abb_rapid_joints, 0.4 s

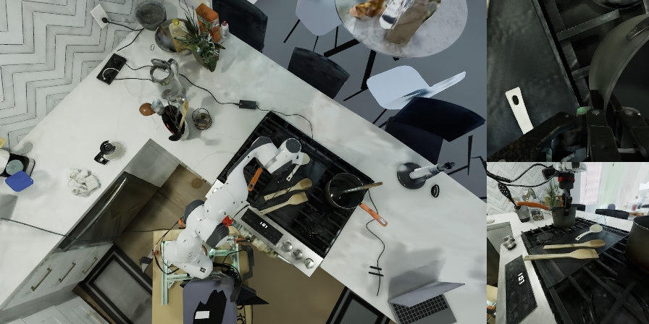R joints -31 26 -23 -79 14 100 7, 463 -494 149, 0 7 -100, 89 46 4, 4. Camera 155 -284 1491, 24 -2 -97, -7 -100 0
MoveAbsJ [-30.9,26.0,-22.9,-78.6,14.2,100.3,7.1], vmax, fine, tool0;
g_MoveTo 4.4;

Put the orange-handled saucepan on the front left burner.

MoveAbsJ [-26.3,7.7,-23.0,-102.1,10.6,109.4,9.4], vmax, fine, tool0;
g_MoveTo 0.0;
